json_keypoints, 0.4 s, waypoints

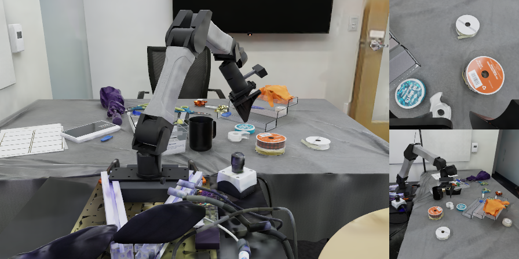R 387 -284 98, 4 -53 -85, -100 -7 0, 67. Camera -841 -113 465, 95 0 -32, 0 -100 0
{"arm": {"points": [382.5, -220.7, 199.6, 430.3, -281.1, 97.9, 343.9, -287.0, 97.7]}}

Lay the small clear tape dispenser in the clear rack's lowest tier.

{"arm": {"points": [453.4, -151.1, 157.8, 466.4, -244.0, 71.4, 385.2, -214.2, 70.5]}}
